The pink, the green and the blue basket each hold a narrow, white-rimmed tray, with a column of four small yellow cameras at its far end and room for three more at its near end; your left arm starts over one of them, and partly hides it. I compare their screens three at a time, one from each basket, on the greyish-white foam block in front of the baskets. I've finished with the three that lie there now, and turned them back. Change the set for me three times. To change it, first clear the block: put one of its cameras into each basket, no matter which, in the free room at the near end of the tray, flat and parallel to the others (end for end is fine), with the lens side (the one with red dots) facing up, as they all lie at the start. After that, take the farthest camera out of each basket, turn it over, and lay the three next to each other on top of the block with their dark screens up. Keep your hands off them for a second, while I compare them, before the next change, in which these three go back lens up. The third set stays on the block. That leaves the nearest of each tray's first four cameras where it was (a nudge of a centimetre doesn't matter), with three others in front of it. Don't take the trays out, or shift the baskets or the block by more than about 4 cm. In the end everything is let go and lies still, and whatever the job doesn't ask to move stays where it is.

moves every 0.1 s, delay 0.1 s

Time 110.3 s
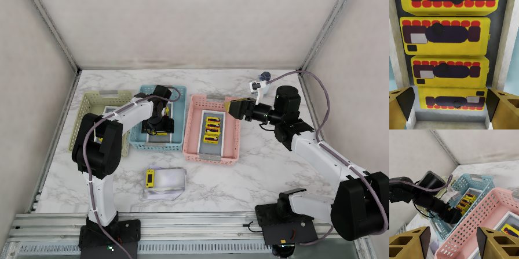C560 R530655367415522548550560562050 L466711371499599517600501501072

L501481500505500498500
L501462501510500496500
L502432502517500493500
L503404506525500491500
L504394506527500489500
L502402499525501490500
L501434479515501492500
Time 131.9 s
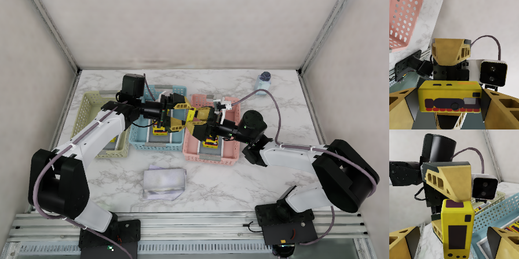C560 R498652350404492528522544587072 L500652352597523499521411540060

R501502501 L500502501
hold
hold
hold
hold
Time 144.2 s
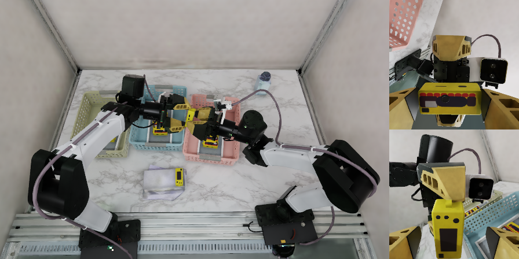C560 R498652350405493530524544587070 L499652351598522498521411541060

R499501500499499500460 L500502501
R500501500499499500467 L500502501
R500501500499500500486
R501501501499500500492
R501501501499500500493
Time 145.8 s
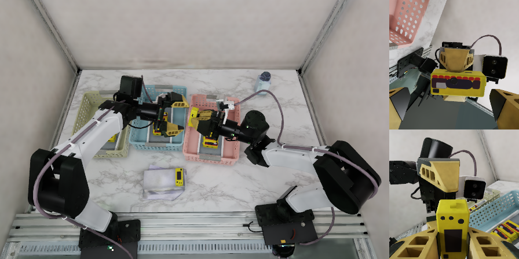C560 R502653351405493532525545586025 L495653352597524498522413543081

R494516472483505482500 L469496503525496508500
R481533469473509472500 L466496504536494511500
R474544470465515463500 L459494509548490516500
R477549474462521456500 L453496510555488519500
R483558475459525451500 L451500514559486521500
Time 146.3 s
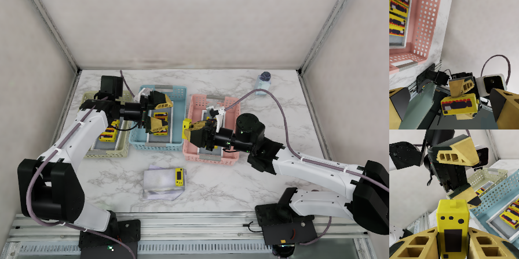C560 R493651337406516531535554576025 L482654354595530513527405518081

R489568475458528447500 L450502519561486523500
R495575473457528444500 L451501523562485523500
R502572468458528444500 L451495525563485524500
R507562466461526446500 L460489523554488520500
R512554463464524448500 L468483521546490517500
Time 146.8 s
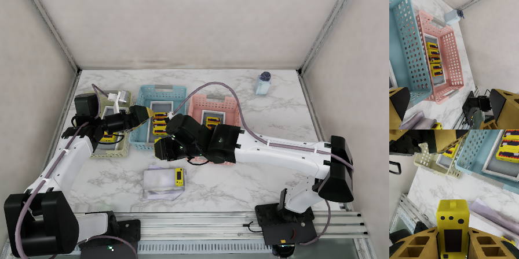C560 R474664326437573525576553537025 L464660357583531546547418469081

R520555467470520452500 L480479517534493513500
R528558469474516455500 L487481511524494509500
R537558474480511461500 L491481508517495507500
R537552478485507468500 L492484505513495505500
R535534482490504477500 L492487504511495505500
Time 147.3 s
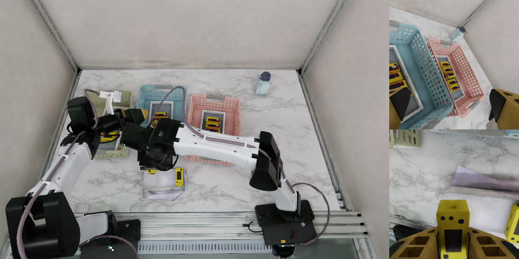C560 R468682319476597508597523509025 L460659361579524556555432451081

R528517485494503484500 L492487504510495504500
R524507487496502488500 L494489503508496504500
R522506488496502488500 L496494503505497502500
R522506488496501489500 L498499502
R522506489496501489500 L499501501
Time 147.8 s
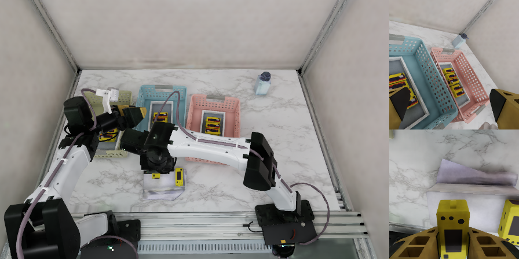C560 R470686318484599504599516505025 L458655362576522561559439447081

R521508490497501489500
R518507492497500490500
R515506495498500492500
R510504497498500495500
R505500499
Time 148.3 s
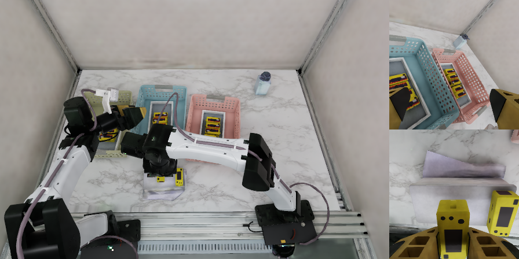C560 R475688315492600502600508505025 L458655362576522561560440447081

R502499500
hold
hold
R499499502
R499499501
R499499501
R499499502
R499499502
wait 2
R499506500500500499500
R500513500500500497500
R501521500499500495500
R502529501499500493500
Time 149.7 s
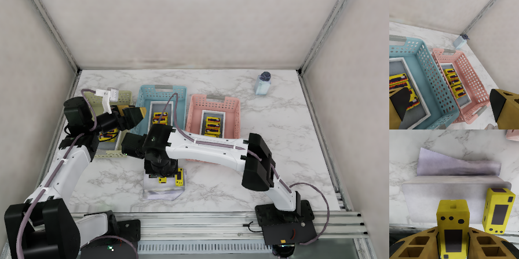C560 R476689315495600500600505504025 L458655362576522561560440447081

R502529501499500493500
R502525500499500494500
R502516501499500496500
R502510501
R501507501
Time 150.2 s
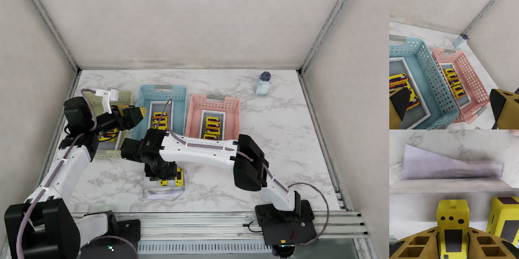C560 R476696315501600499600499504025 L458655362576522561560440447081

R501507500
R501507500
R501507500
R501507500500500499514
R501505500500500499512
R501504500500500500507
R501504500
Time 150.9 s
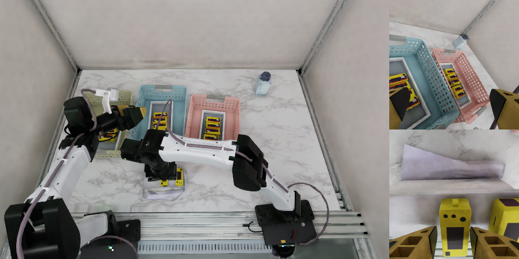C560 R476697315501600499600499504036 L458655362576522561560440447081

R501503499
hold
R501481500502500505500
R502462500503500510500
R503436502505500516500
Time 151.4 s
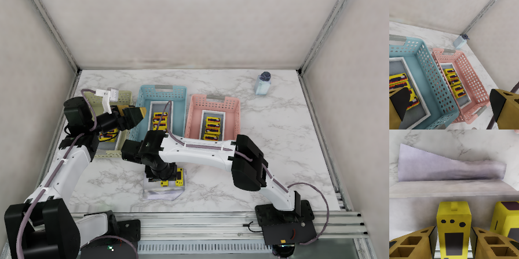C560 R477698315502600498600498504036 L458655362576522561560440447081

R503411503506500522500
R508413516509501523500
R517429527510502518500
R531460549512504510540
R539483566514506504540
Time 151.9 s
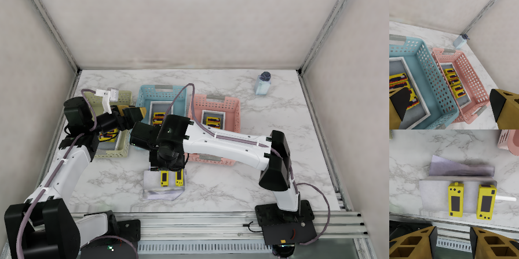C560 R480676318482598504598518503045 L458655362576522561560439447081

R545494578517506502522
R544491584520505503500
R542484585523504505500
R540480587525503505500
R540481587525503504500
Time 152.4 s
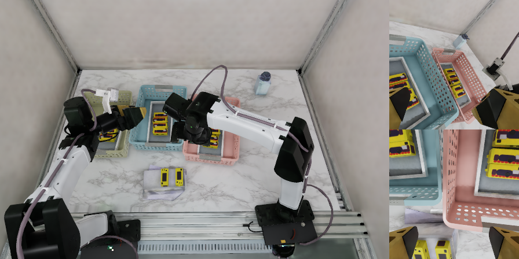C560 R500682347488598517599513493077 L458655362576522561560439447081

R540482588525503503500
R539483584525503503500
R537481581525503502500
R528490566520501500500
R519499554515500499500
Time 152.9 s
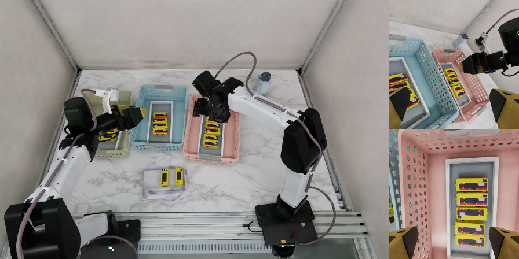C560 R519685376491593535598515487077 L458655362576522561560439447081

R509522534507499495500
R504545520499499491500
R501552511495499490500
R502546508495499491500
R501521509500499495500
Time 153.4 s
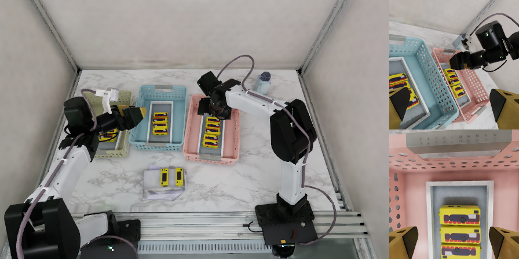C560 R523701384498595532599506487077 L458655362576522561560439447081

R499501511504499498500
R498490512506500500500
R498489511507500500500
R498489511507500500500
R498489511506500500500
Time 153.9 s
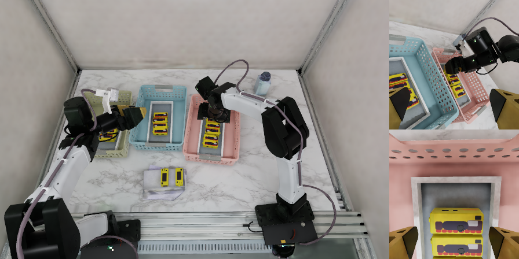C560 R523706384501596529599503488077 L458655362576522561560439447081

R499490510505500500500
R499491507504500500500
R498491506504500501500
R498492505503500501500
R498492504
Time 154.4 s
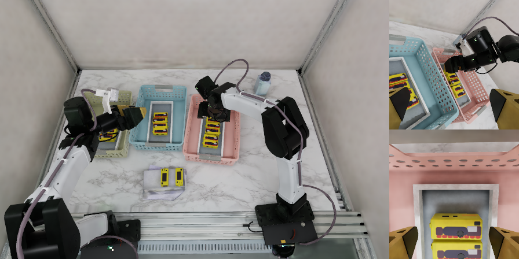C560 R524706386502595532599502488077 L458655362576522561560439447081

R498493502
R498493502
R499495501
R500496500
R500497499
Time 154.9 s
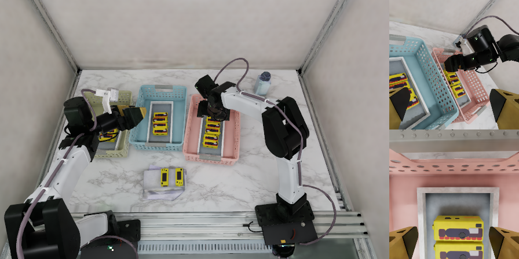C560 R523705387501594533599503488077 L458655362576522561560439447081

R500497499
R500497499
R500497499
R500497499
hold
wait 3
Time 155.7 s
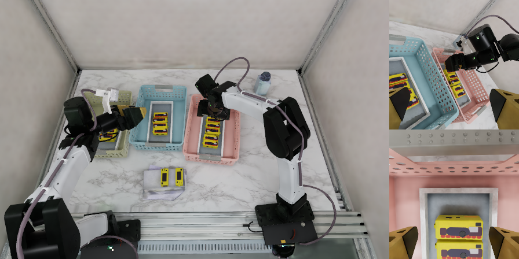C560 R523703387501594534599504488077 L458655362576522561560439447081

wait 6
R501505499498500499500
R502510498
R503515497496500498500
R503520497495500497500
R504524496494500496500
R504528495493499495500
R504528495493499495500
R503527495493499496500
R503524495494500496500
R503522496495500496500
R503522496495500496500
R503522496495500497500
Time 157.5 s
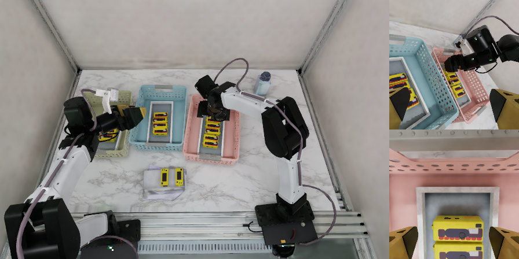C560 R523705387502594533599502488077 L458655362576522561560439447081

R503519496495500497475
R502511497497500498475
R501504499499500499487
R500502499499500500492
R500502499499500500492
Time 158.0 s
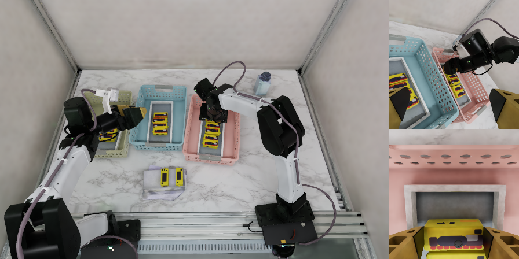C560 R524710386504595530599500488060 L458655362576522561560439447081

R500502500499500500492
R500485506503500502490
R500468513506500505490
R499439514513500509490 L501500499501500500489
R498412514518500513490 L503500498501501500489
R494399506518499518490 L517499492505503498494
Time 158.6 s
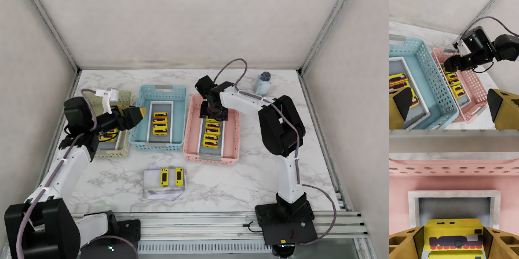C560 R524706388503595532599501488060 L458655362576522561560439447074

R491396500516498522490 L531499485509506497500
R487416487505496528490 L554498473515510494500
R483438473493494533490 L568493466521512492500
R478452459482491541490 L570486469525510491500
R471453449476490547490 L564480475527507490500
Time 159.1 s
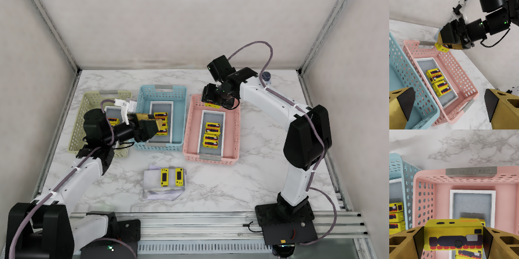C560 R522679386477589538595528490060 L477659352586512549546441434071

R467449441473488552490 L554477492523502491500
R464449434471487554490 L548482505517498492500
R464449431470486555490 L528486512511494494500
R464446433470485556490 L512484514509493495500
R465442442474486555490 L501480513508492495500
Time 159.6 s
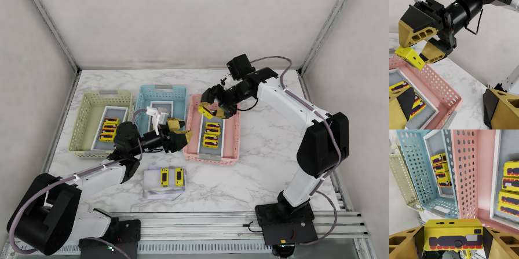C560 R513670368430571504569569478060 L499658345592499539534451420071

R469438449478488553490 L499482510507494496500
R478442463488490542490 L499488508505495497500
R486447475496492531490 L499491507504495497500
R491452485503493522490 L500491507503496497500
R495462486505494515490 L499493506503496498500
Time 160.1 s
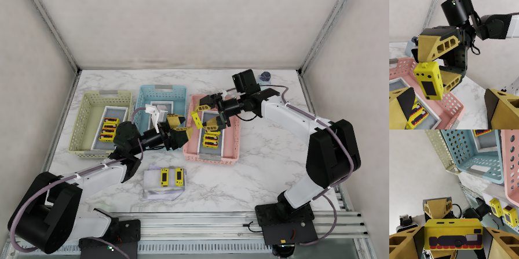C560 R505662356407533487536583458060 L499654347590495542536454419071

R497470485505494511490 L500495504502498499500
R499475485505494509490 L500498501
R499477485505494509490
R499480487505495507490
R499486491504497505490 L510501503
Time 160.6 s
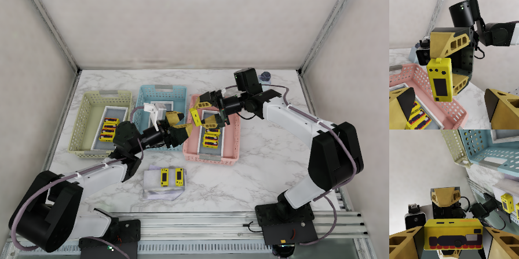C560 R504656354405526484530587460060 L498653349589492545537456419071

R499493496502498503490 L519500508
R500500500 L520499510
R500503501 L515499509
R500504502 L506500506
R501504502 L502501503
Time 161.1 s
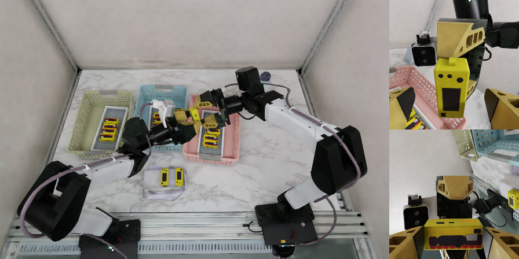C560 R503652352404522482527589464060 L505652351590493544536455418071

R501504502 L500502502
R500503502
R500503502
R500503502
R500503502
R500503502
R500503502
R500503502
R500503502
R500503501
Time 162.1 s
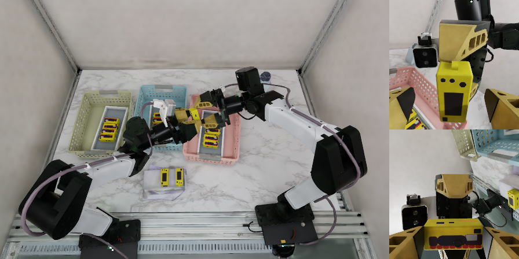C560 R503652352404522482527589464060 L505652352589493544537455419071

R500503501
R500503501 L499499498501500499500
R500502501 L497497496502500498500
L497497496
L497498497
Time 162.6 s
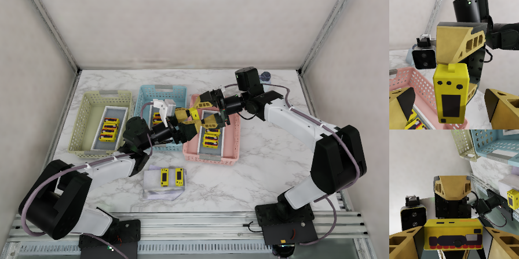C560 R503653352404522482527589463060 L505652352589492544537456418071

L497500497
L497501497
L497502497500500500460
L498502497499500500460
L498502497499501500467
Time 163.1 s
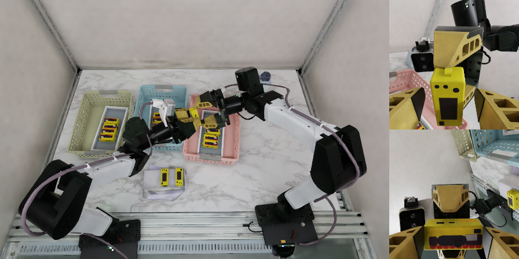C560 R503653352404522482527589463060 L505651352589491544537457418041

L498502497499501500486
L498502496499501500493
L500502495499501500493
L500502496499501500493
R500500500500501500524 L500501497
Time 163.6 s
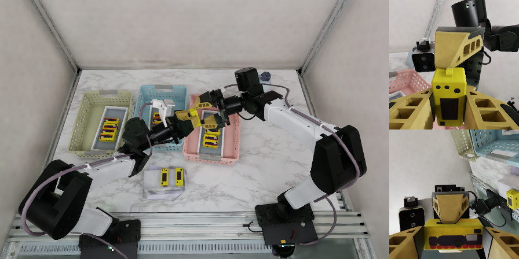C560 R503653352404522482528589463060 L505651351589490545537457418025

R500499500500501500524 L499501498
R500499500500501500516 L500500498
L501497499
L501498499
hold
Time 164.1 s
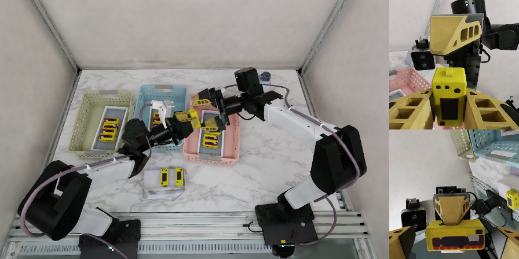C560 R503654352404523483528588462082 L504652351589491544536456418025

R514495503 L487501494
R528491505 L475503488
R532490506507500500500 L470507483496498503490
R527486503513499500500 L472510484492496507490
R520487501526500499500 L474519479481492514504
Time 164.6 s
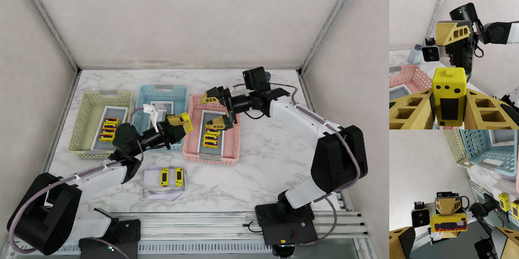C560 R511655357404526488528588462082 L497651346589492546538456418024

R519490502535503497500 L470532475472487522500
R523492508547507495500 L464548471463482530490
R527496514554510493500 L458561471455477536490
R527499521559511491500 L454566470451475540504
R527498526562512491500 L449568462449474543500
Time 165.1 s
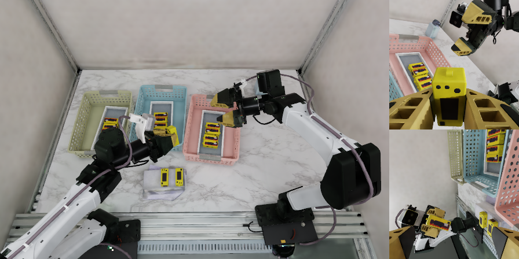C560 R519655357406533507533594499082 L487654334580524555558446439024

R526496528563512490500 L443567457450474544490
R526491530564513491500 L440563455451474544490
R520485527555510492500 L444560461455476541504
R516481523546508494500 L451557467459479539500
R509476518534505497500 L463558477464484535490
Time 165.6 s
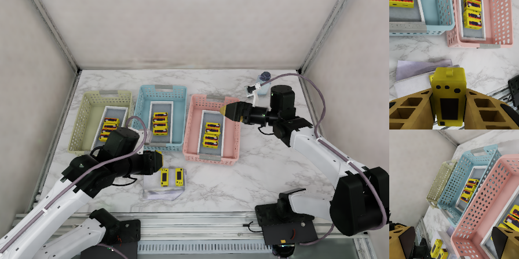C560 R528661363413530538547575547082 L472672320543581540590460484024

R506478512524503498500 L473554485469489531490
R504480508517502499500 L483534493481493521504
R503483505512502499500 L488513498491496513500
R503485504510502500500 L492499500498498507490
R503486503509501500500 L493497502499498506490
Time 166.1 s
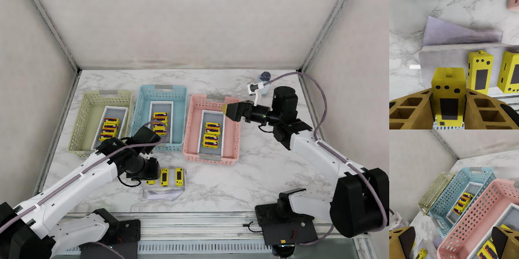C560 R530659367414525545550564558082 L466689316515598514599484501024

R502488502507501500500 L493498501499498506504
R501493502504501500500 L493498501499498506500
R500498501 L494500500499499505490
L496501499499499504490
L497502499499500502504
